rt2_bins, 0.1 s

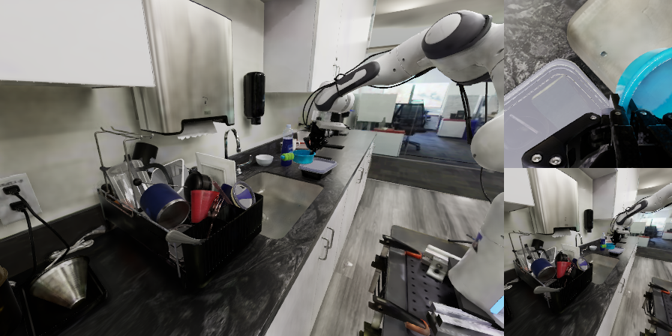R 570 -427 152, 9 9 -99, 66 74 12, 7. Camera 247 570 441, 54 -77 -34, -82 -58 0

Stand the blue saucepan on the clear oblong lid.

0 119 109 130 127 128 110 255
